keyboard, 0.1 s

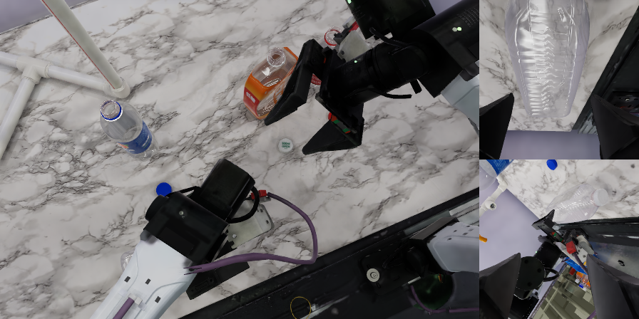R 75 534 173, -63 77 -10, 73 55 -41, 74. L -93 670 3, -3 100 -2, 47 -1 -88, 89. Camera 777, 0 97 24, 100 0 0

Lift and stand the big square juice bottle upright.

L> a1 f3 w2 e1
